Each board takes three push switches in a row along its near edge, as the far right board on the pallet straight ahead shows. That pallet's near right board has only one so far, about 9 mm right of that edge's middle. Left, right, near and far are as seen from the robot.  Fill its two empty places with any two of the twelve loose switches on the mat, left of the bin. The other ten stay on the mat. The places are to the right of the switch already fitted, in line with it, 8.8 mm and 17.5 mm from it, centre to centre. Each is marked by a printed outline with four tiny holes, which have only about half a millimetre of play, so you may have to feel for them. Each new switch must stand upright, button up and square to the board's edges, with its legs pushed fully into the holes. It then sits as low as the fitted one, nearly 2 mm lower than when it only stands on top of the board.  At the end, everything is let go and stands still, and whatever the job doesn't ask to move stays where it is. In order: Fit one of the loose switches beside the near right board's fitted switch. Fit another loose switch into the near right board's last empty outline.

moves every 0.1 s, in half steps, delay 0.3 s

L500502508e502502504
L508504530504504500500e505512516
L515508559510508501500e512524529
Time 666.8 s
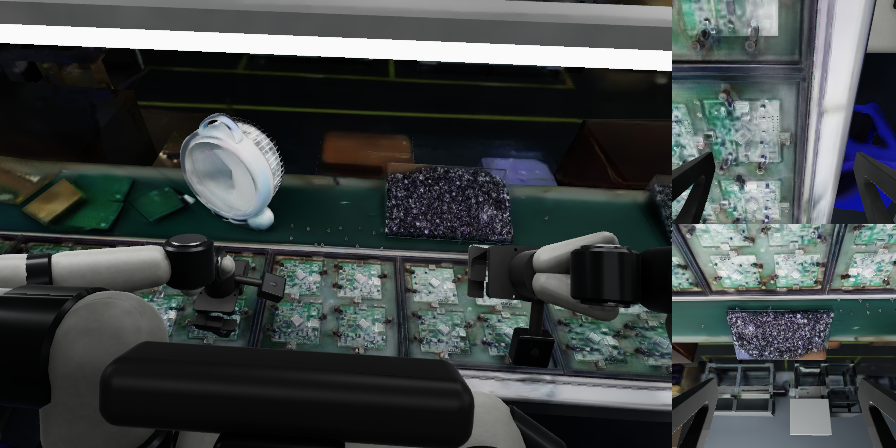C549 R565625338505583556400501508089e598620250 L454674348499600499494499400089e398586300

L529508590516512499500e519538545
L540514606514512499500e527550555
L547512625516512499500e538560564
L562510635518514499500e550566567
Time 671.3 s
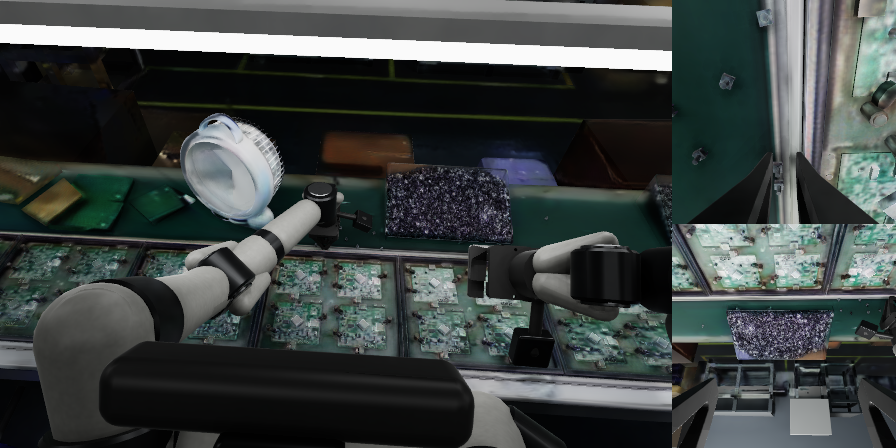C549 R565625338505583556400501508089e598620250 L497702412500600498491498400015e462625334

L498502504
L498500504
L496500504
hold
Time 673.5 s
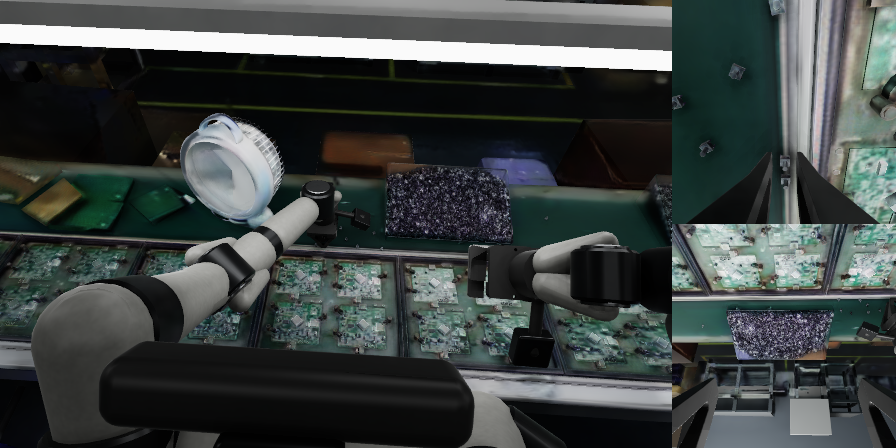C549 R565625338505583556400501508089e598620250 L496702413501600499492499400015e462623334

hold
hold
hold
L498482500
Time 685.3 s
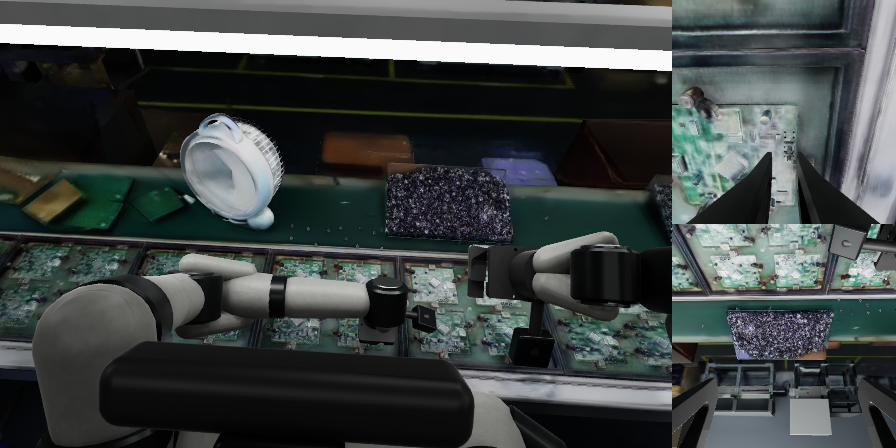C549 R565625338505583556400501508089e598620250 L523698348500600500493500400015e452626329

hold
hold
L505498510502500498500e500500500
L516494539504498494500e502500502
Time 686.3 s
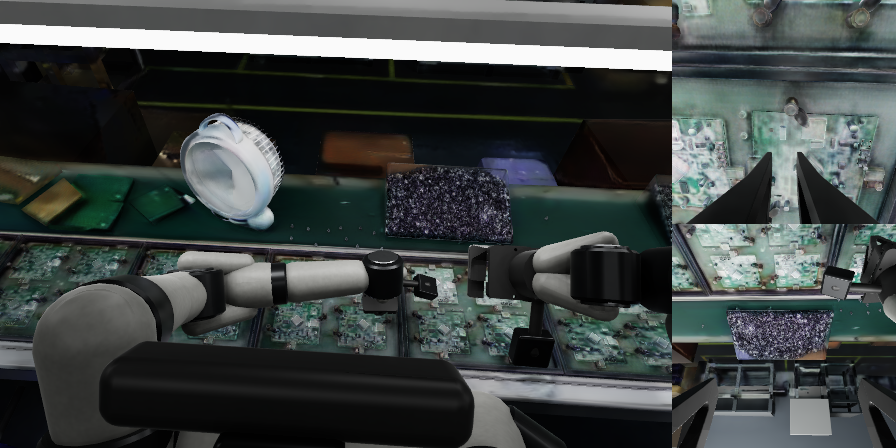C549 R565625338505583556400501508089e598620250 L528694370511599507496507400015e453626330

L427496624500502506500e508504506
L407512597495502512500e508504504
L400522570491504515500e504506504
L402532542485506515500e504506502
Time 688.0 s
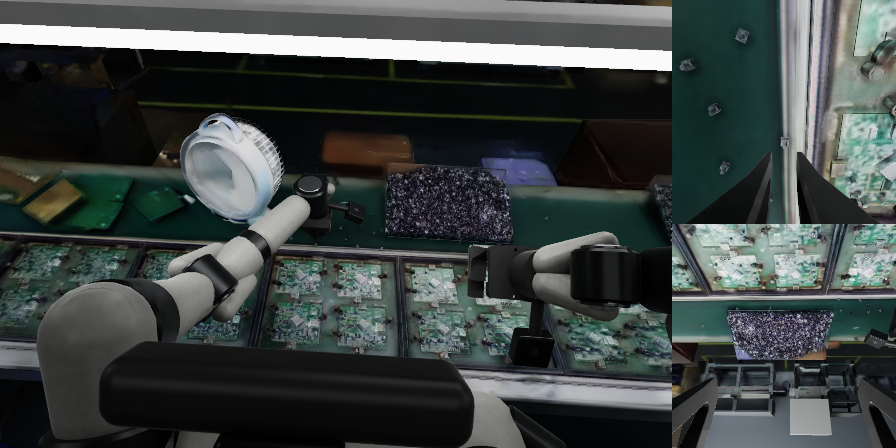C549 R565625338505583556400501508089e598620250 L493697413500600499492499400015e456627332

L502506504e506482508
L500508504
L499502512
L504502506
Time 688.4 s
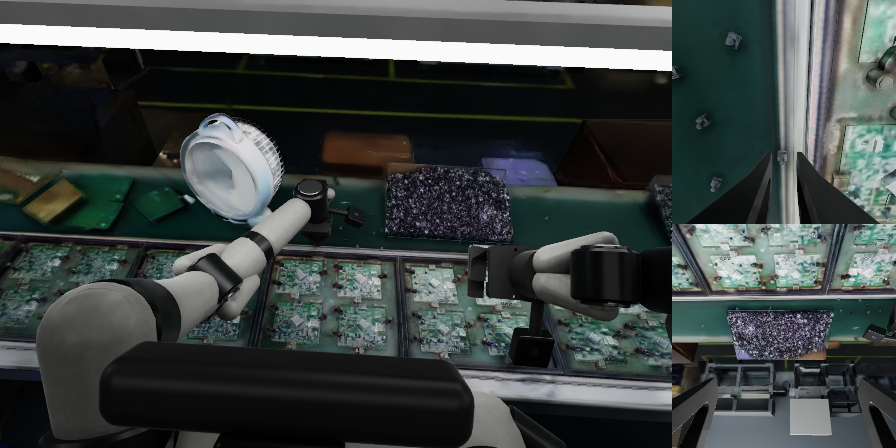C549 R565625338505583556400501508089e598620250 L493701411501600497492497400015e457627333

L504498506
L502496506
L502496506
L500496506
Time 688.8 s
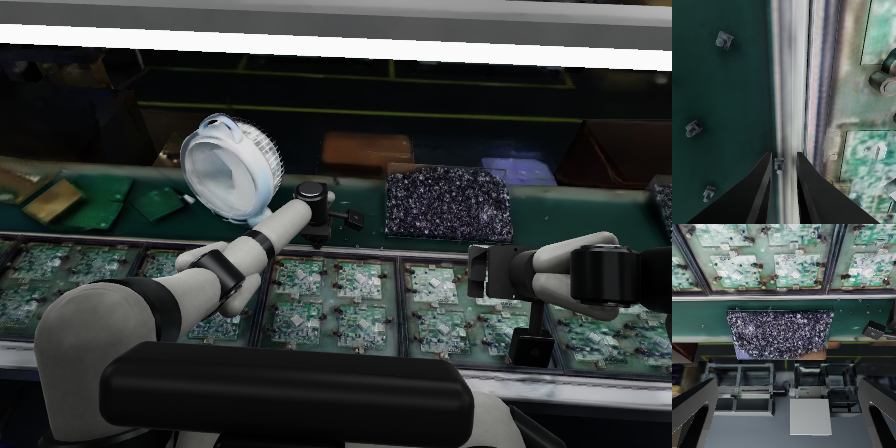C549 R565625338505583556400501508089e598620250 L493702412500600498493498400015e458626333

L500496506
L500498504
hold
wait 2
L500498502
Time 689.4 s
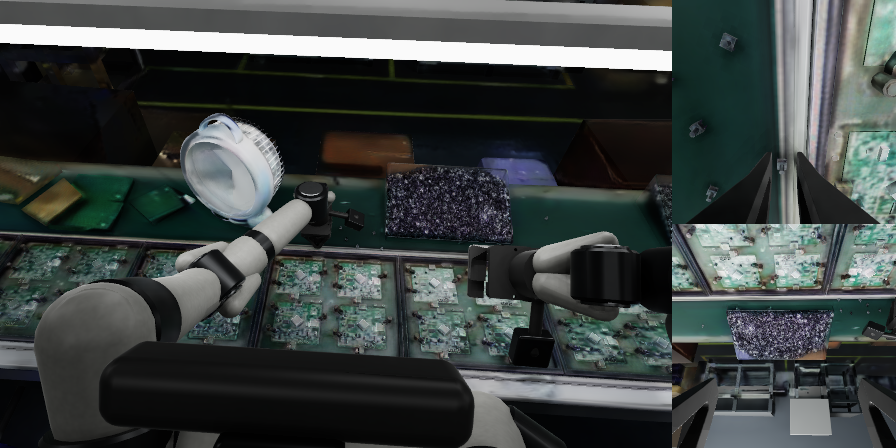C549 R565625338505583556400501508089e598620250 L493702412500600499492499400015e458625333

L500496502
L500496502
hold
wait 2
L500500500498502500485
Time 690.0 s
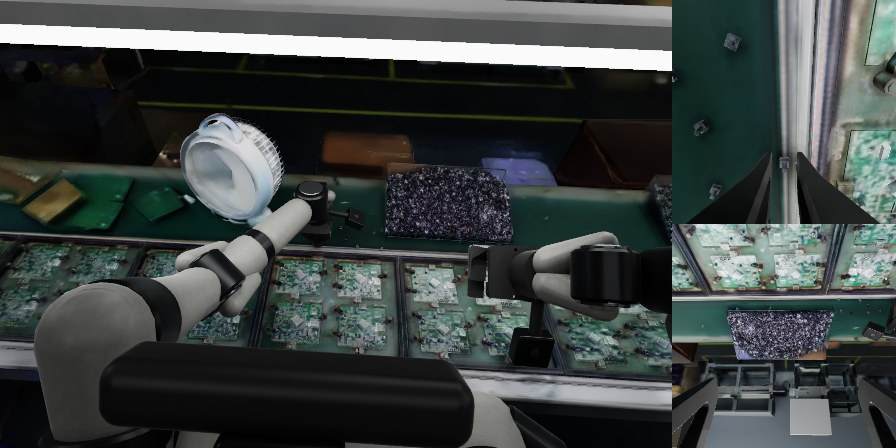C549 R565625338505583556400501508089e598620250 L493701413500600499492499400015e458625333

L500500500498502500485
L500498500500500500495
hold
hold
L498504498
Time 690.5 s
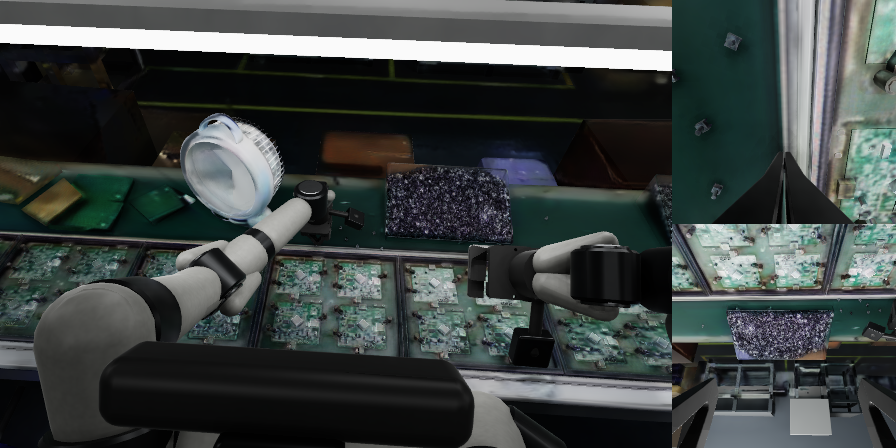C549 R565625338505583556400501508089e598620250 L493701413500600499491499400001e458625334

L500484498
L500464498
L498470500
L496486504
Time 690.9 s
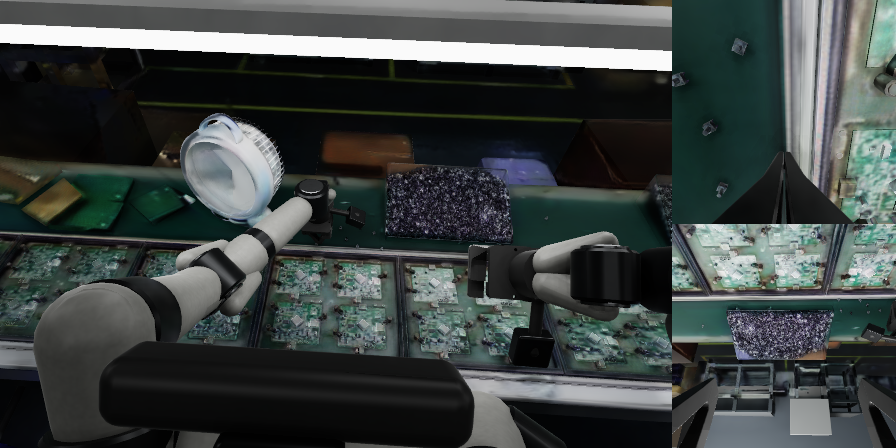C549 R565625338505583556400501508089e598620250 L493700413500600499491499400001e458625334

hold
hold
L506498498e500500500
L528492494504498496500e500500498
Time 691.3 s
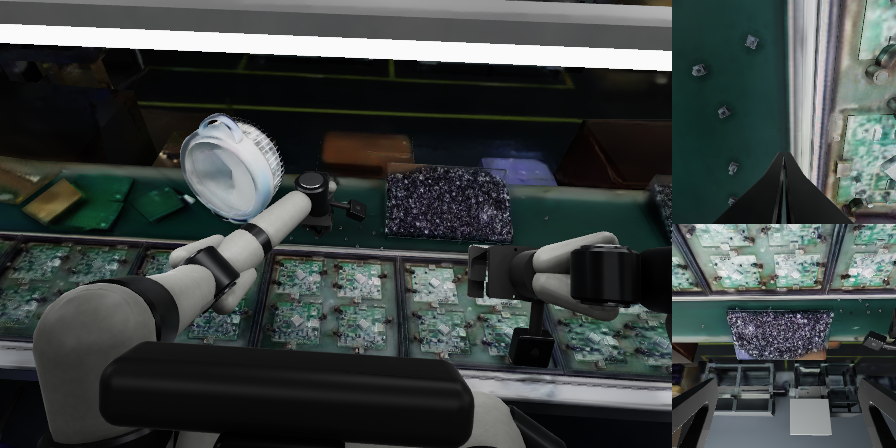C549 R565625338505583556400501508089e598620250 L494695414500600500491500400001e456624334

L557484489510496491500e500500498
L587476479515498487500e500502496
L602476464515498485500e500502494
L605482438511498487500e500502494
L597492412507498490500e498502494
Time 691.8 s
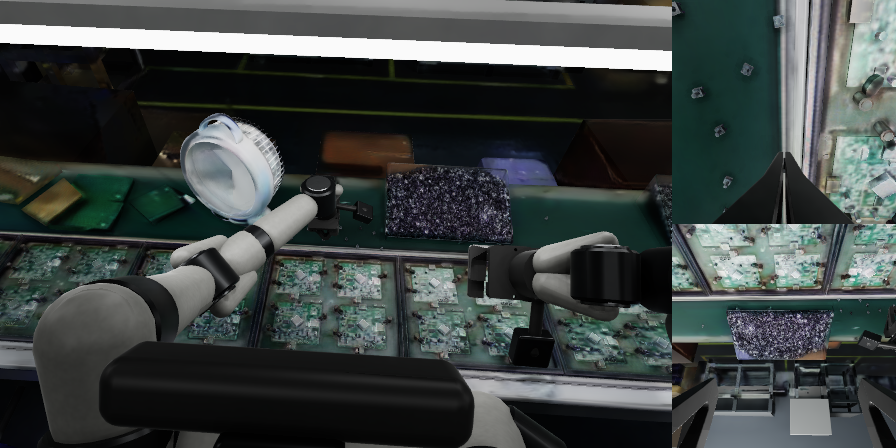C549 R565625338505583556400501508089e598620250 L503694411505600504494505400000e456624333

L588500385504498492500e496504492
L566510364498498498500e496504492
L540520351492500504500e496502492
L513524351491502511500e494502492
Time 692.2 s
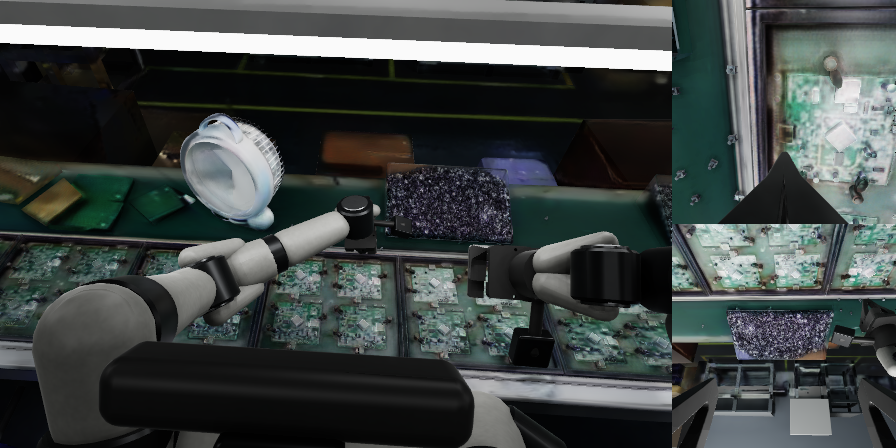C549 R565625338505583556400501508089e598620250 L524692392513599509496510401000e456625332

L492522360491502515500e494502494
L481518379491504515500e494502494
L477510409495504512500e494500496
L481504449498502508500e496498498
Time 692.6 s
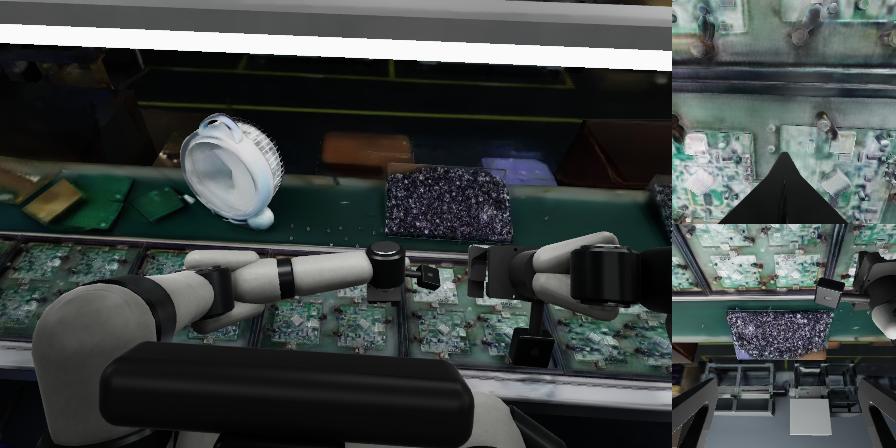C549 R565625338505583556400501508089e598620250 L529697361506600502495502400000e455626330

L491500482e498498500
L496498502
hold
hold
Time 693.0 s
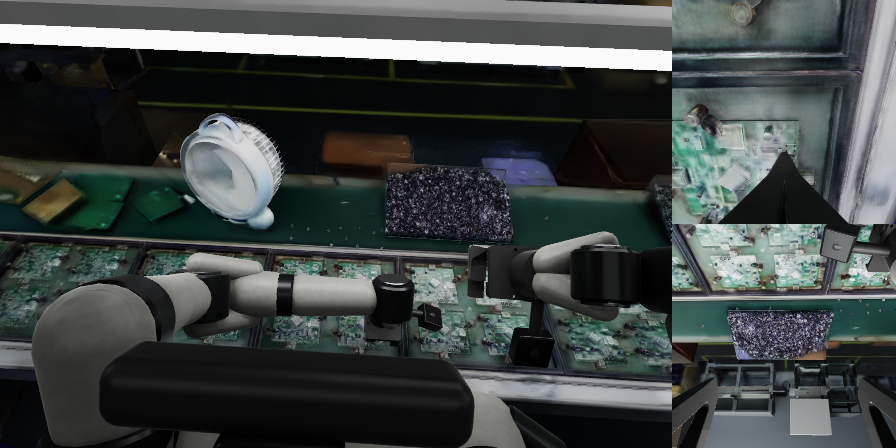C549 R565625338505583556400501508089e598620250 L526698348501600498493498400000e455626330

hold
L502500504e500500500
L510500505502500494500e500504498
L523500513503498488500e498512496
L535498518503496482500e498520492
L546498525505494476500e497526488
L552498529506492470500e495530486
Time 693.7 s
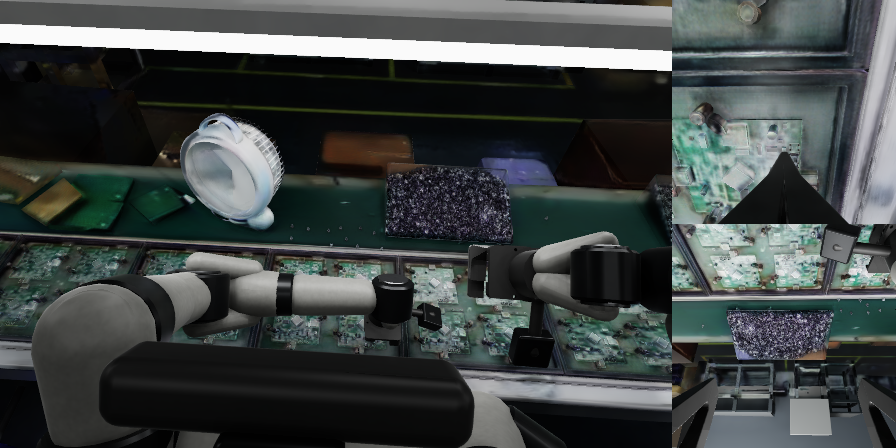C549 R565625338505583556400501508089e598620250 L527698350503600501493501400000e454627329

L552496539508488465500e493534482
L551492547510482463500e493538480
L547488557510476461500e495542476
L540484566512470459500e495544474
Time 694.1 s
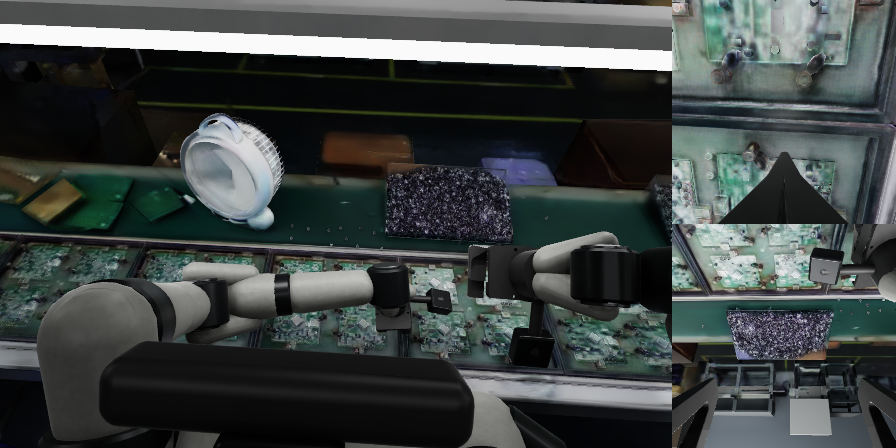C549 R565625338505583556400501508089e598620250 L538696357523597508499508400000e454632327

L524482577514462457500e492544472
L505486582512456459500e490544469
L483488589512450463500e492544466
L463490590512446465500e492542464
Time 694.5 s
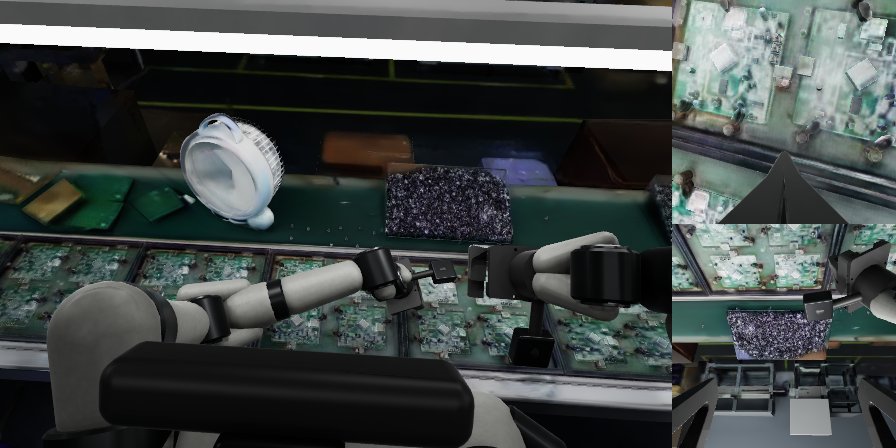C549 R565625338505583556400501508089e598620250 L546691372547585525523515404000e452640323

L443500587510442467500e492540462
L421510581506438472500e492540462
L404518572505436478500e494536462
L393526558501438482500e494532464
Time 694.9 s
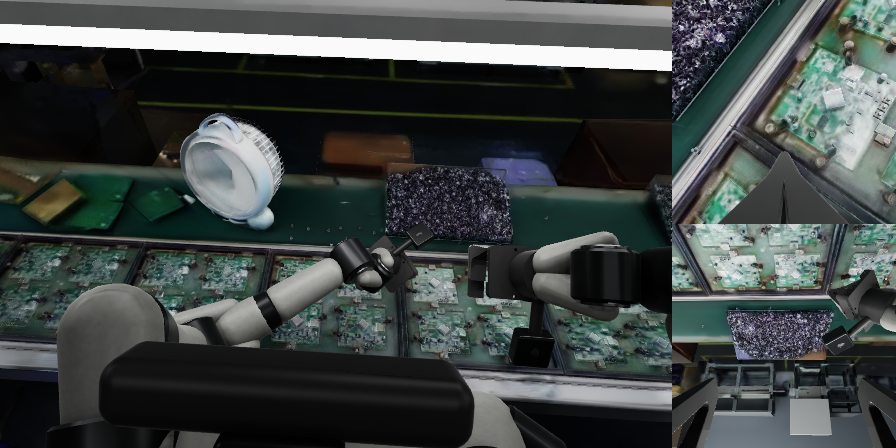C549 R565625338505583556400501508089e598620250 L540687391552567552560514422000e451647316

L390534542499442484500e494530464
L395536528499446488500e492524468
L416532511497454488500e483508487
L436526502495462490500e461486514
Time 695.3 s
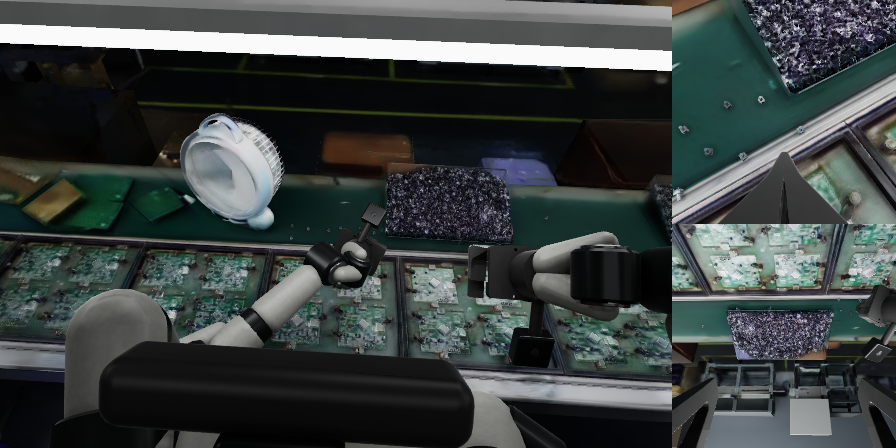C549 R565625338505583556400501508089e598620250 L518691405532560573589506456000e452655308

L446518503498470494500e436472538
L468512500500482496500e415462555
L490504499500492496500e398456568
L496500500e390452574
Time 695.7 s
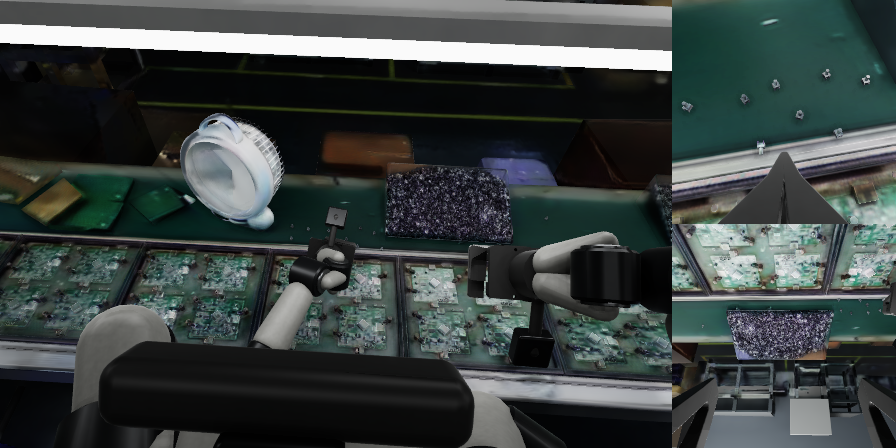C549 R565625338505583556400501508089e598620250 L502696408514559579598502482000e460663297

L496496504e388452579
L496498502e386452579
L496500502e386452577
L496500502e386452577
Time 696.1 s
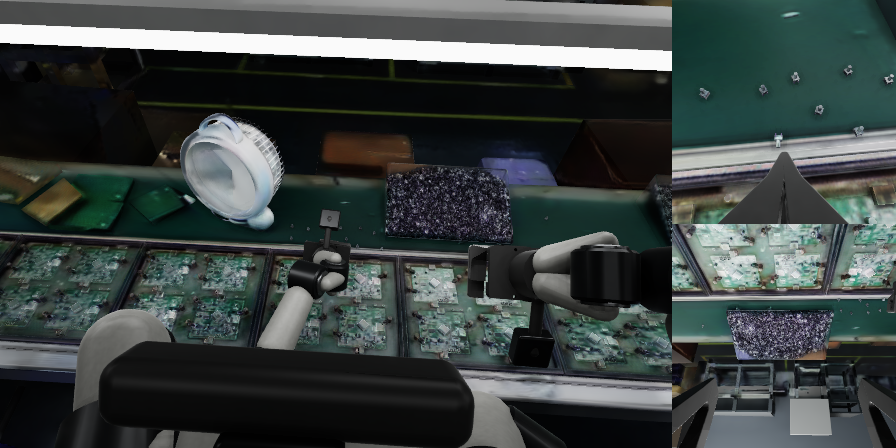C549 R565625338505583556400501508089e598620250 L502696407513559580599500484000e462664295

Le386452577
Le384452577
Le384452577
L499506510500500500516
L499510518500500500516
L501512516498502500514
L505504516e532498500
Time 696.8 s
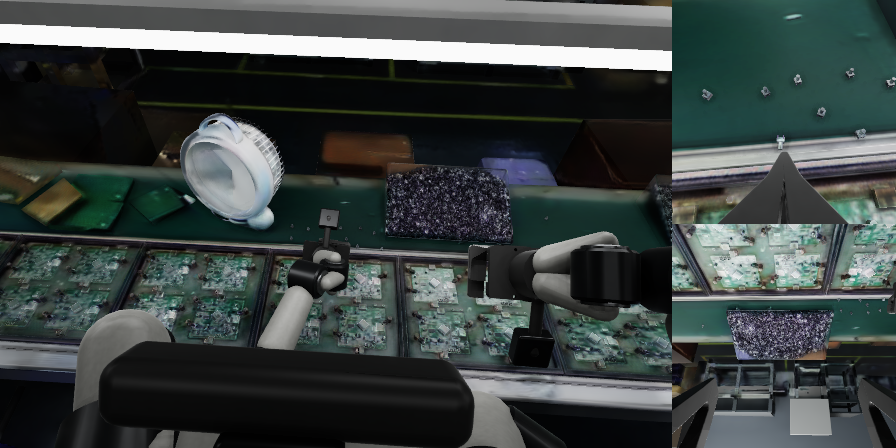C549 R565625338505583556400501508089e598620250 L501697408512559580599500486002e463664295

L507500518e540498496
L511504511
L512516503
L502514504
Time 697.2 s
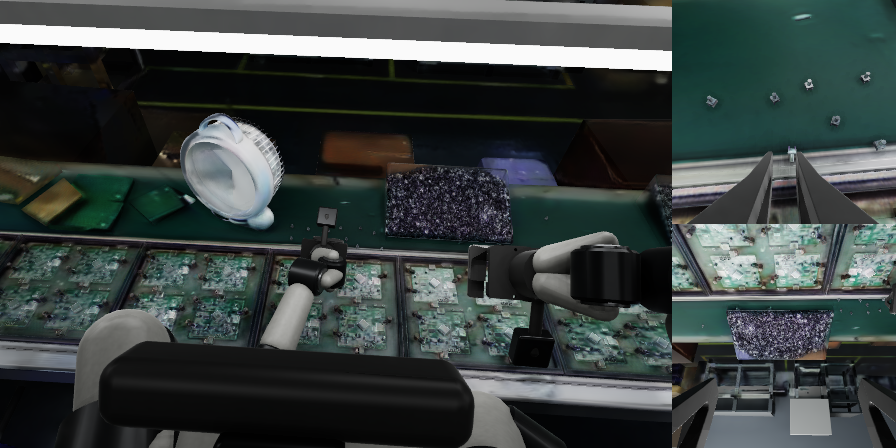C549 R565625338505583556400501508089e598620250 L500697412510558581599501486015e466663296

L502508508e530498494
L506506508e540496492
L512504503
L512506497
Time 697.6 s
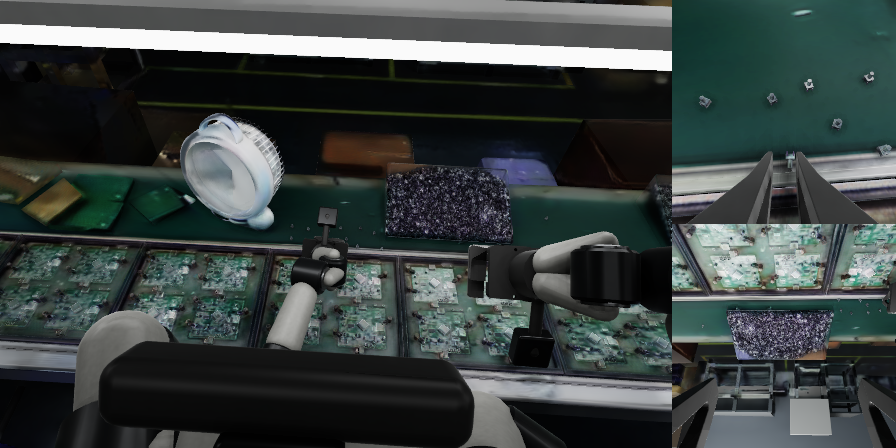C549 R565625338505583556400501508089e598620250 L500700413511559580599502485015e470663296

L504506500
L504504500
L504504500
L504502500
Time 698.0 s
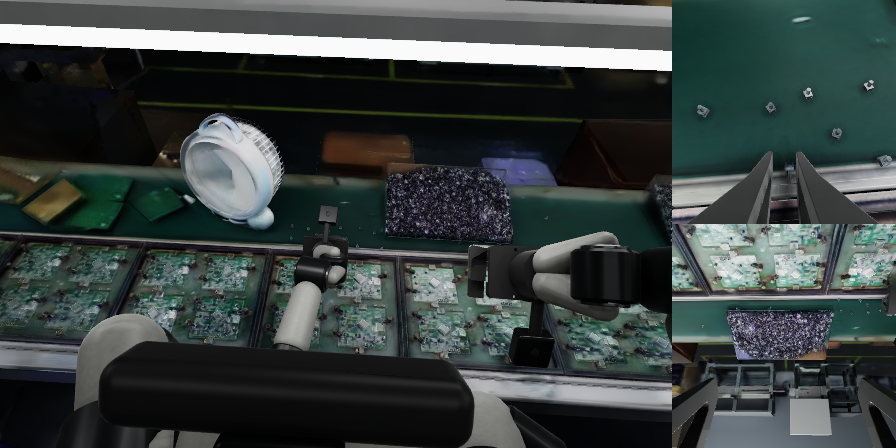C549 R565625338505583556400501508089e598620250 L501700414511559580599500486015e473662296

hold
hold
hold
L502504500
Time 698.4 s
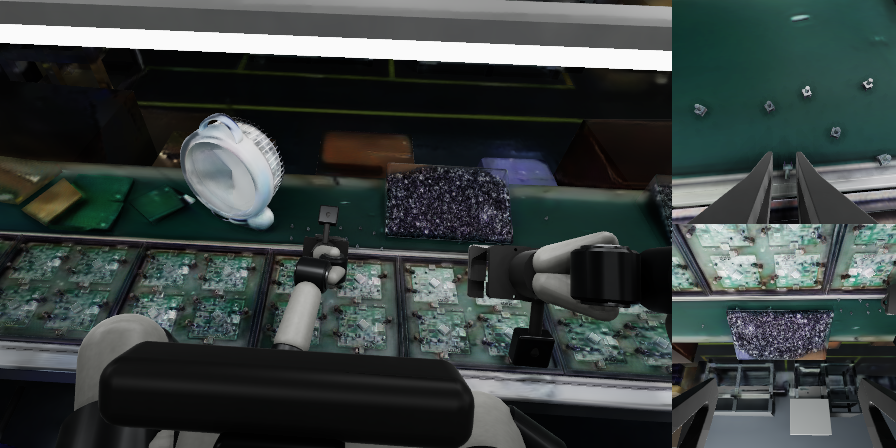C549 R565625338505583556400501508089e598620250 L501700414512559580599500485015e473662296

L504506500
L502504500
Le514498495
Le512498495
hold
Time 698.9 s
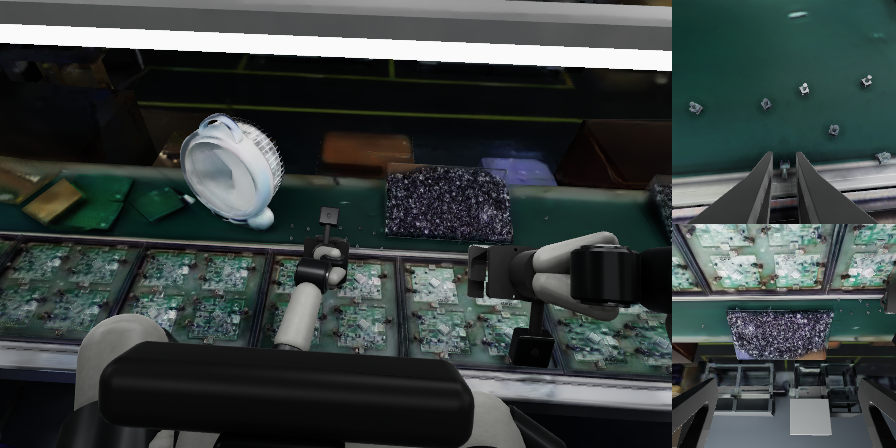C549 R565625338505583556400501508089e598620250 L502701413512559580599500485015e474662296

hold
hold
hold
L500500500500500502485
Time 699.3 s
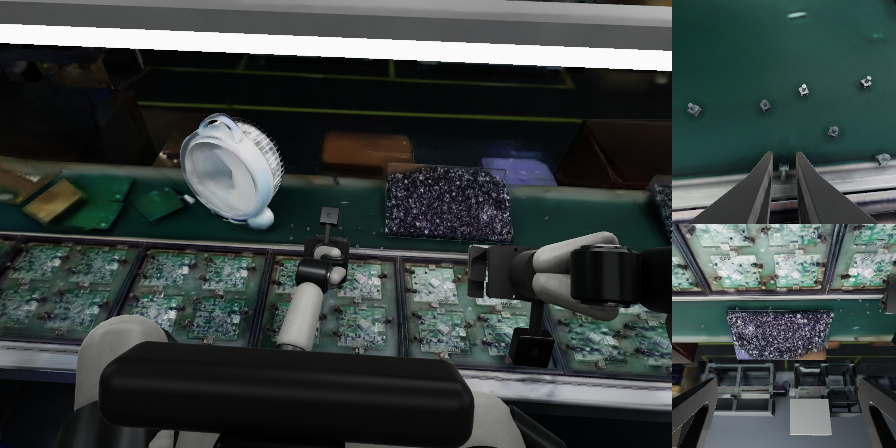C549 R565625338505583556400501508089e598620250 L502701414513559580599500485015e475662296

L500500500500500502485
hold
hold
hold
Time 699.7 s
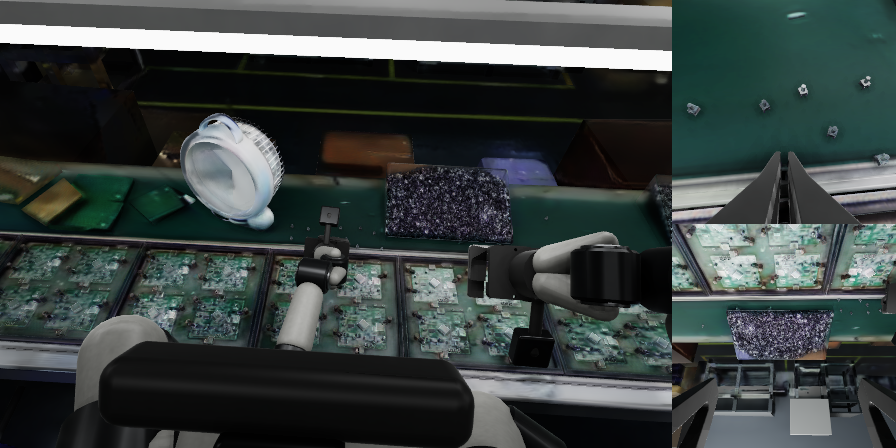C549 R565625338505583556400501508089e598620250 L502701414513559580599500485004e475662296

hold
L500484500
L500468500
L500472500
L500500500
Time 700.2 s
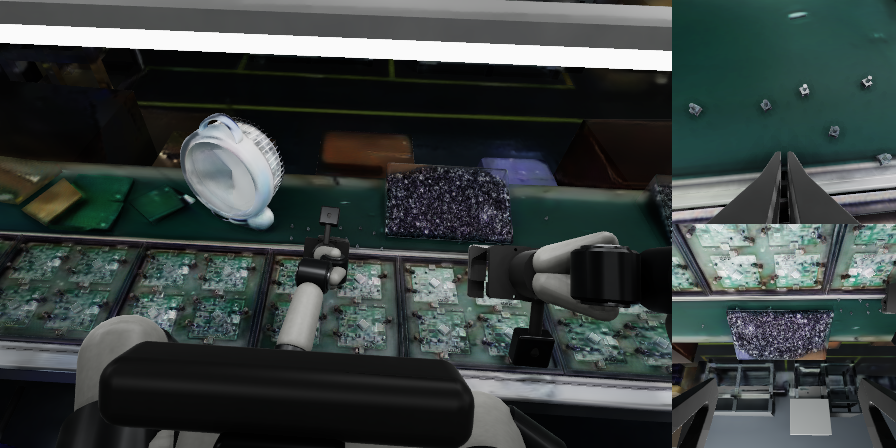C549 R565625338505583556400501508089e598620250 L501701414512560579599500485004e475662296

L500500500500500500496
L502506492
L500506498
L500506498
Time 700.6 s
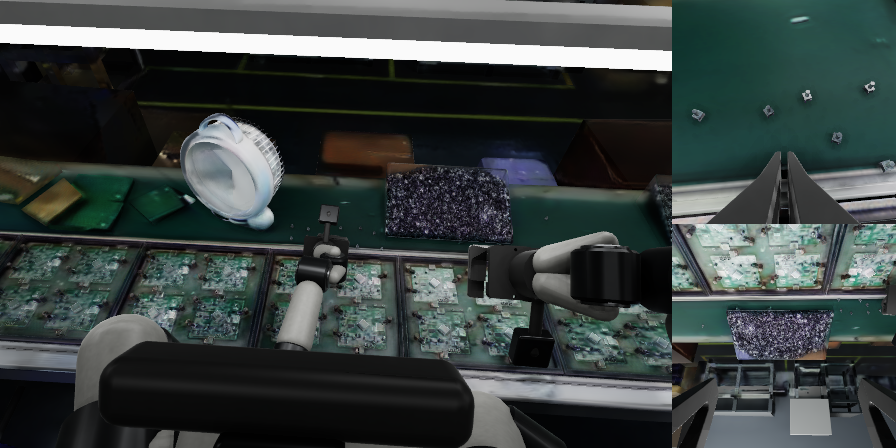C549 R565625338505583556400501508089e598620250 L501701414512560579599500485004e475662296

hold
hold
L500496498
L500490498
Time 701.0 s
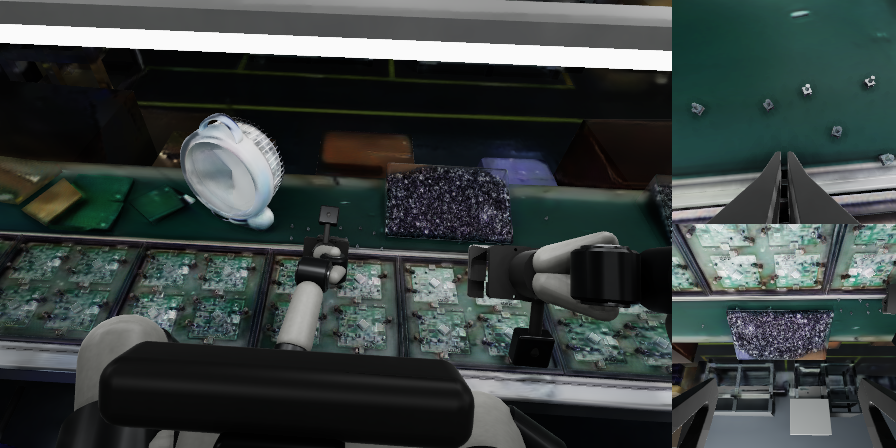C549 R565625338505583556400501508089e598620250 L501701414512560579599500485004e475662296

L500482500500508506497
L502474502501516510497e492502500
L500474502503524518497e474504503
L500482502503530522497
L498502498501534526497
L494498502501534526497
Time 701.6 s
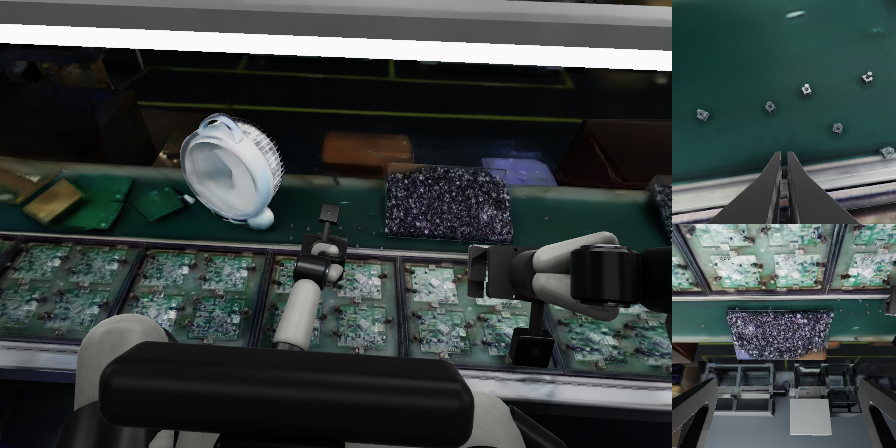C549 R565625338505583556400501508089e598620250 L500697414514560579597507477004e471662296

L498488506503534526497
L498486506505534526497
L494490504503532526497
L494494504501534526497
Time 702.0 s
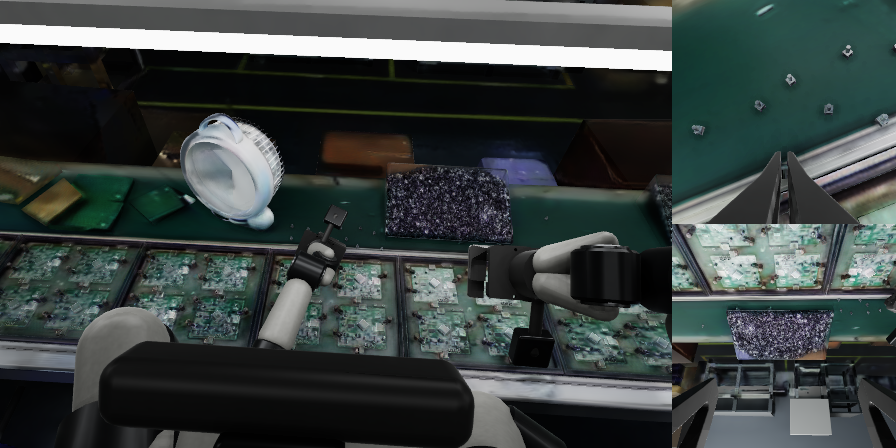C549 R565625338505583556400501508089e598620250 L500699413522564574586523455004e461662299

L496492506503534524497
L494492506503534526497
L494498502501534526497
L496496502501534526497
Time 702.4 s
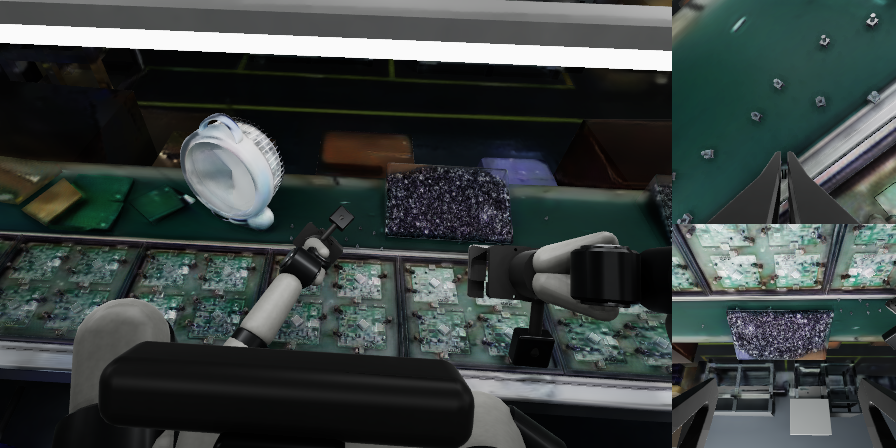C549 R565625338505583556400501508089e598620250 L500698413527566570569537438004e450658304

L494494504503532526497
L494496504503532526497
L494498502501534526497
L492498504501534526497
